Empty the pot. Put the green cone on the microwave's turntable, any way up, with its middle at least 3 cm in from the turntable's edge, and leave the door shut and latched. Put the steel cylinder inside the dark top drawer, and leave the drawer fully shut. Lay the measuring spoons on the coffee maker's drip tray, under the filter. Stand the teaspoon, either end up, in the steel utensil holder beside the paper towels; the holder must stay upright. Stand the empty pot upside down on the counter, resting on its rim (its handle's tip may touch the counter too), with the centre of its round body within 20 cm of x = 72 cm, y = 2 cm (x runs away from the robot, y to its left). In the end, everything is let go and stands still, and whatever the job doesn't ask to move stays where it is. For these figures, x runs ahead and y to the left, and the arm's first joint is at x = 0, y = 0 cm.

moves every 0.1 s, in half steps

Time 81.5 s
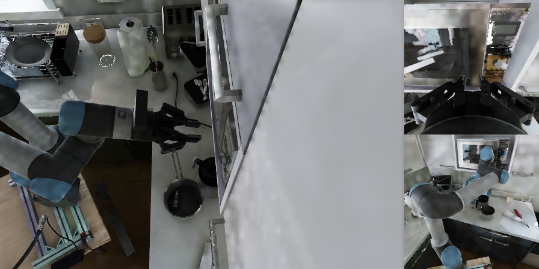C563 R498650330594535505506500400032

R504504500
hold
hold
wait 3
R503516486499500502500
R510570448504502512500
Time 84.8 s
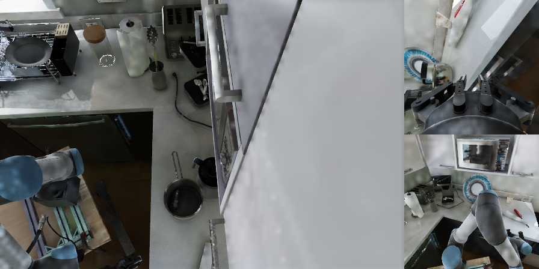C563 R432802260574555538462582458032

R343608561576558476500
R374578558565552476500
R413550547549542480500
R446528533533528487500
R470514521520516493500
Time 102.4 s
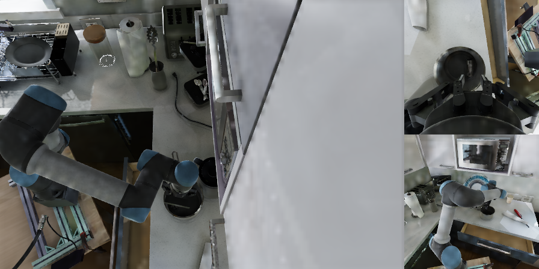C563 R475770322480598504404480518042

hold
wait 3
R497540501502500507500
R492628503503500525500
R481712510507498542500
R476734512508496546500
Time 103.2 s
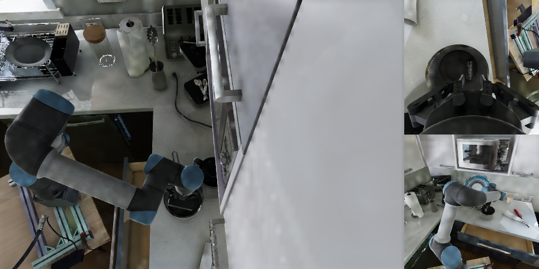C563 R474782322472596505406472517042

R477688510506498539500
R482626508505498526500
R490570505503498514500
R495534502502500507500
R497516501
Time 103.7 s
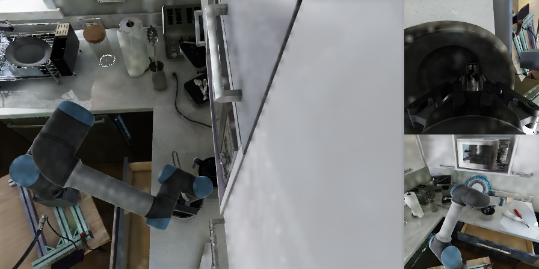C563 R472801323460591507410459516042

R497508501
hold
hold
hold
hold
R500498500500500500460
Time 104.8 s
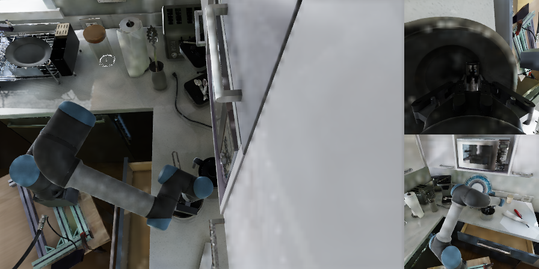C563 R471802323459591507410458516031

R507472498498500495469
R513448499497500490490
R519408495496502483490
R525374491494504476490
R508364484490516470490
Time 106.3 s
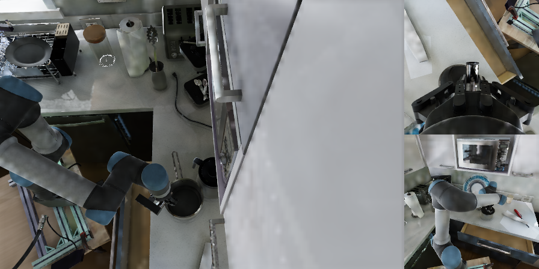C563 R462764315498600501416498555031

R492484493497508492490
R497490497
R499494497
R499496497
hold
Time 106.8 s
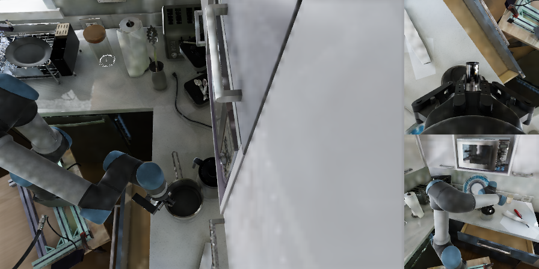C563 R462762314500600499418501557031

hold
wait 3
R490508492501506503490
R465526469501526503490
R425552438502552501490
R380580412502582501490
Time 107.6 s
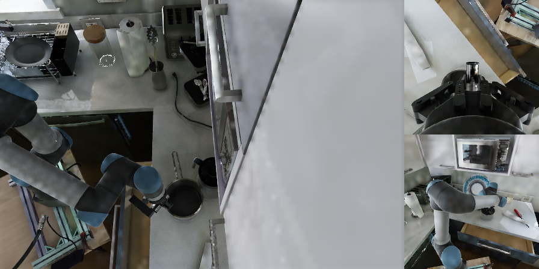C563 R458765311500600500424500565031

R338602398500608500490
R310614398500624500490
R301616411500626500490
R313604433500616500490
R350582456500592500490
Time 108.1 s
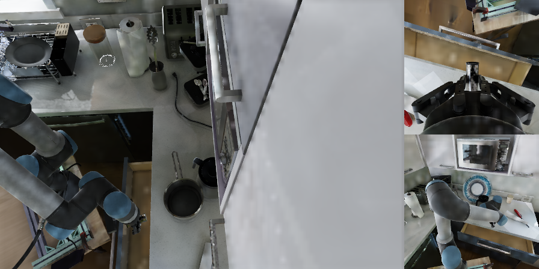C563 R432781296500600500473500596031

R398554475500562500490
R440532487500536500490
R470516495500520500490
R486508497500510500490
R494504500
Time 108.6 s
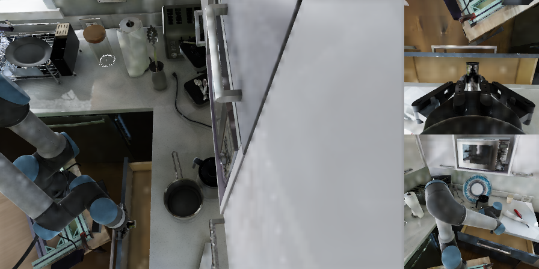C563 R422786294500600500494500600031

hold
hold
hold
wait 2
R503508497
R512534492
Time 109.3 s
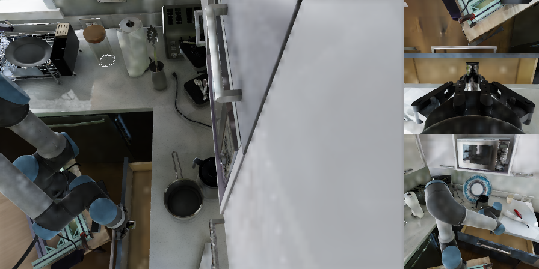C563 R422786294500600500495500600031

R523572485
R533616481
R538660479
R538698485
R533722493
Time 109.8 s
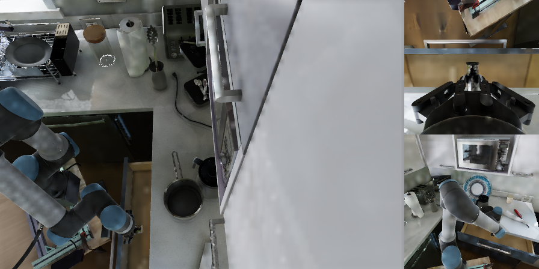C563 R426804291500600500495500600031

R522736504
R509732516
R497716525
R491684529
R487640527
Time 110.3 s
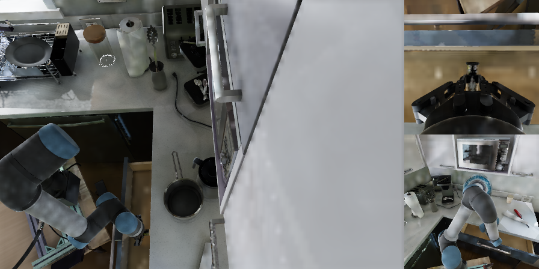C563 R428836292500600500495500600031

R489592522
R492556514
R494530510
R497516507
R498510506
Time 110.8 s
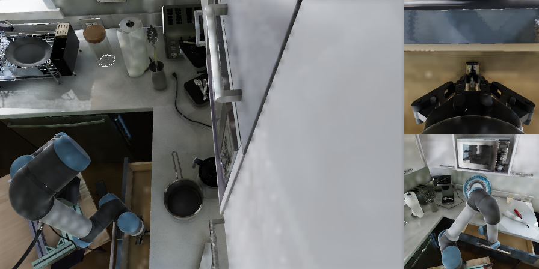C563 R427844294500600500495500600031

R499508504
R499506504
R499504502
hold
hold
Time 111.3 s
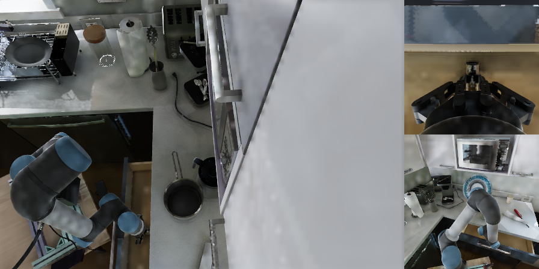C563 R427845294500600500495500600031

hold
hold
R501498498500500500514
R501498498500500500514
R501498498500500500514
R501498498500500500514
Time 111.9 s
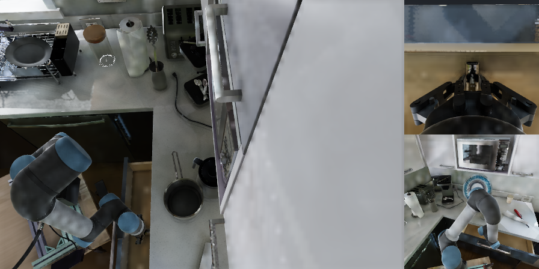C563 R427845294499600500495500600040

R499470497500500500510
R500440496
R497394492
R495358491
R476338480
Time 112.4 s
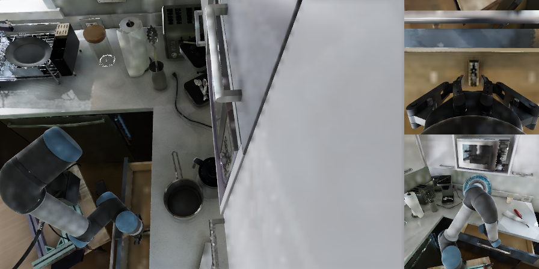C563 R427835293499600500494500600045

R458328471
R458366475
R433380463
R410394450499500502500
R387396437499500504500
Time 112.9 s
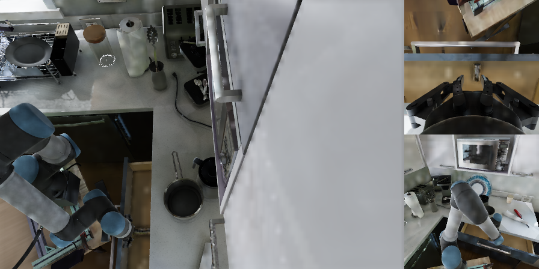C563 R420814288499600500494500600045

R370396425
R394420441
R389420439500500504500
R385420438
R373412431500500506500
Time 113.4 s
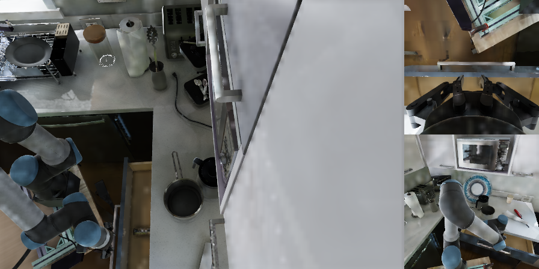C563 R403800277498600500494500600045

R364404425500500506500
R392424442
R423448461
R455470478
R477484489
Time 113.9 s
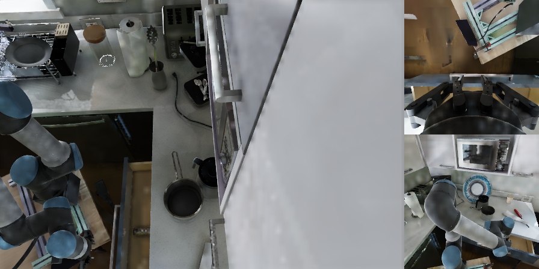C563 R388790270495600500494500600045

R490492494
R495496496
hold
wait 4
R504510495
R512534481500500504500
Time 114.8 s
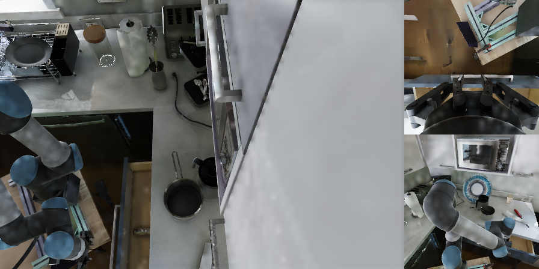C563 R387790269495600499494500600045

R521572463500500511500
R529616447500500517500
R535658438500500522500
R537690439499500523500
R535704449499500525500
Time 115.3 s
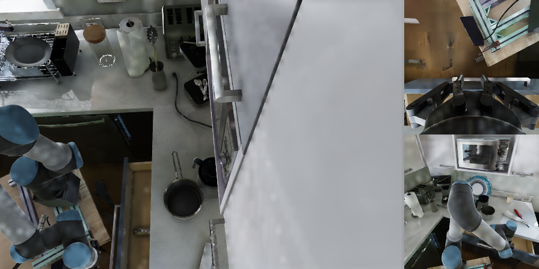C563 R391807261487599499494500600045

R527696463499500523500
R520660478499500519500
R513612490499500513500
R506570496500500506500
R504538501
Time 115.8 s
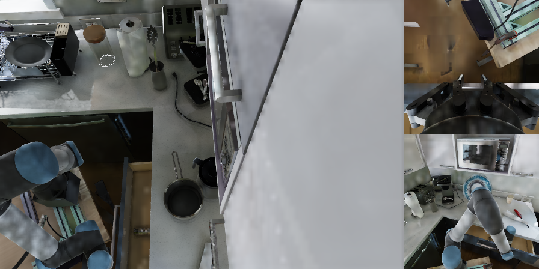C563 R394828257478598499495500600045

R501520503
R501512503
R501508503
R501506503
R501504503
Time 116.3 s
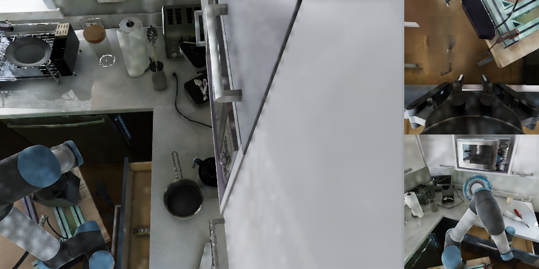C563 R394830257478597499495500600045

hold
hold
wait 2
R511502500500500496500
R543508500500500485500
R590516501501502466500
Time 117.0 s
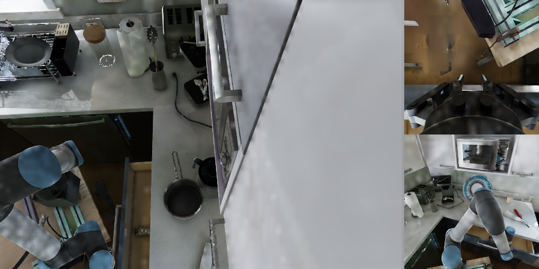C563 R396831257480598499495500600045

R641520502501502449500
R683516505503502432500
R707506508503502422500
R710494512505500420500
R692484515505498427500
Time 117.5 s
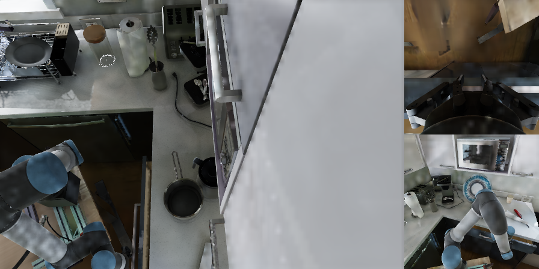C563 R422833258513599500496500600045

R649482513504496441500
R601484510503496460500
R560488506501498477500
R531494504501498487500
R513496501
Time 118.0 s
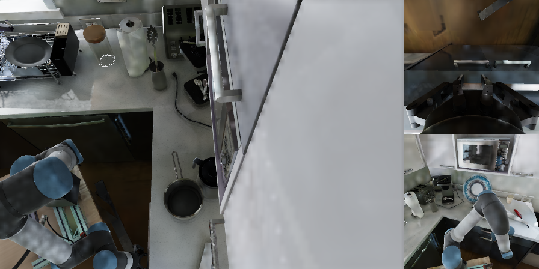C563 R437831260533594502494500600045

R507498498
hold
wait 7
R500500500
R502500501
R504500501
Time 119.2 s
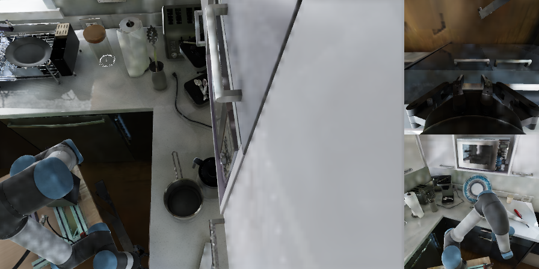C563 R438831260534594502494500600045

R504500501
R506500502
R506500502
R506500502
R506500502
R506502502
R505502504
R505502504
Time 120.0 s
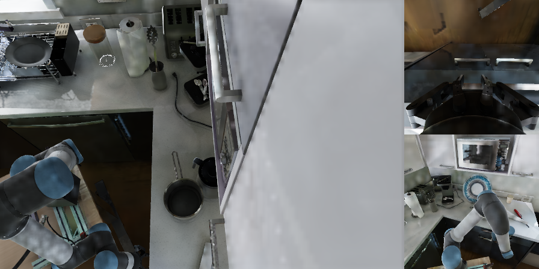C563 R439831259534594502494500600045

R507502505
R507502505
R507502505
R500500500
hold
R498500499
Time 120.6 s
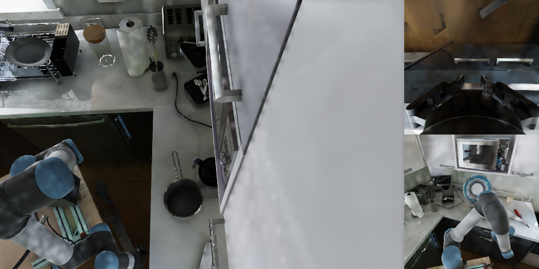C563 R439831259534594502494500600045

hold
R481484499
R461470500500502500500
R438440510
R420416522
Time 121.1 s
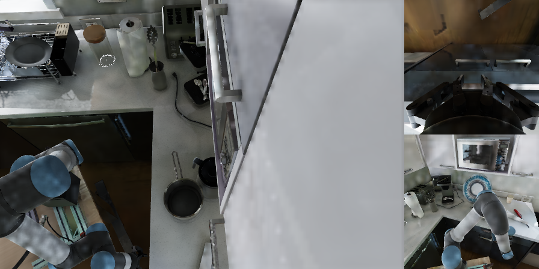C563 R435828259534594502495500600045

R433426523
R451446522
R471468514
R483484511
R491492507
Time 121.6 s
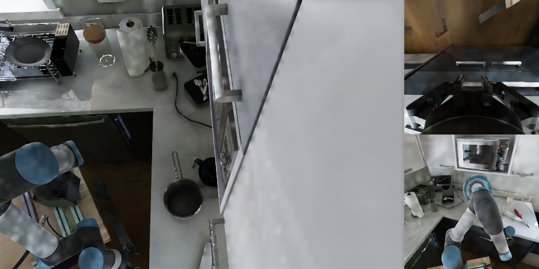C563 R429820261534594501495501600044

R493496506
R496498505
hold
hold
hold
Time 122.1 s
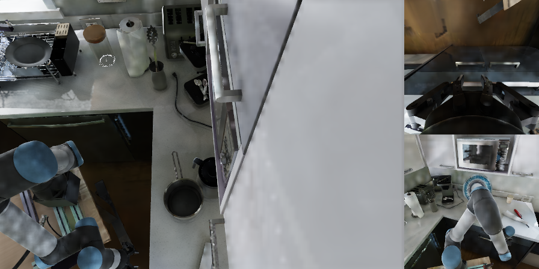C563 R428819262534594502495500600044

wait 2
R500500500499500502500
R498498506498502506500
R495496513495506513500
R489490522492512520500
R483482532488518530500
R478474541484522537500
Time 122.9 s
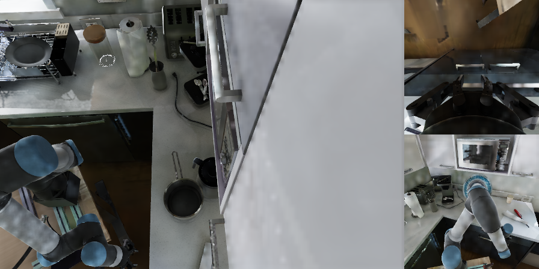C563 R427819264526596498499503600044

R471462547478528541500
R465448551470532544500
R461432551463536546500
R456414552453540544500
R452394550443542540500
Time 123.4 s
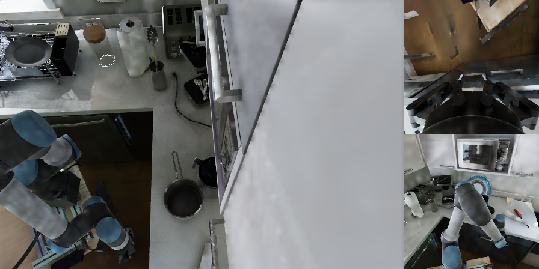C563 R422811271502598480514520597044

R452374550433542534500
R453354548425542527500
R458336548418540517500
R461320549413536509500
R467308551410532499500
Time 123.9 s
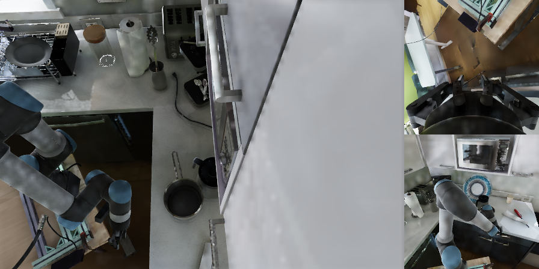C563 R415789278481582446528557577044

R472302556409526492500
R475298559410520484500
R480300561413516476500
R484308563417510472500
R486320563424506470500
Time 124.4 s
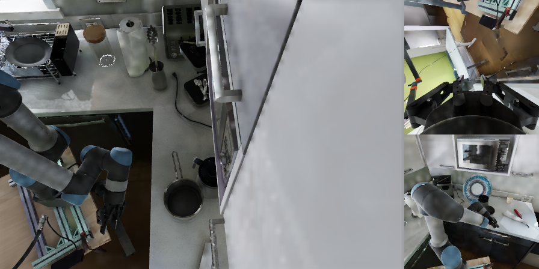C563 R411760287479552417540582541044

R487338561433502469500
R489360556442500473500
R490388548454498475500
R492418536466498482500
R495448524479498488500
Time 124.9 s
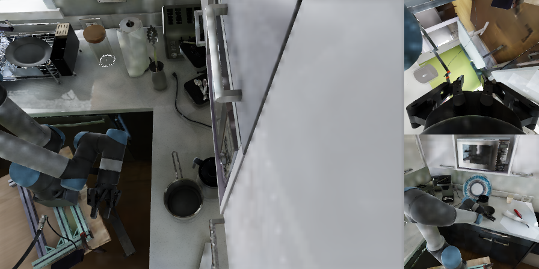C563 R410740294484529406552584516044

R497470514488498493500
R499486508494498498500
R500494504
hold
hold
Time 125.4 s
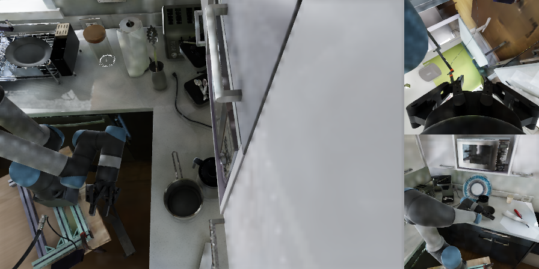C563 R410737295485525404553584514044

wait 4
R498498499498502499500
R495496496495504502500
R490490492488506504500
R487482489480506507500
R484474485471508512500
R484466485463508518500
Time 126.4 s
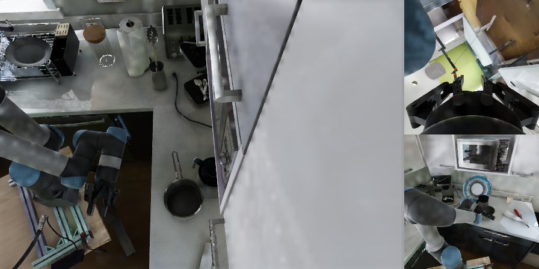C563 R408735295482517403551586506044

R489458485455506521500
R498452488447502524500
R514446492442496529500
R533444498436488531500
R555446507435478535500
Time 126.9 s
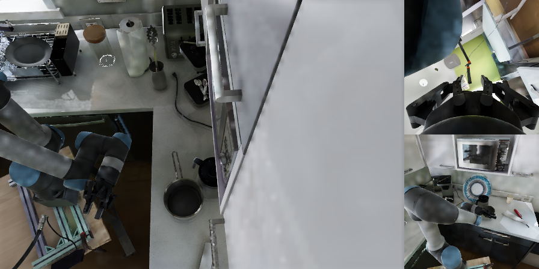C563 R408727293481488403540589481044

R581454517434466536500
R607468529436454537500
R630488542442442539500
R650514557447430542500
R664544571457420543500
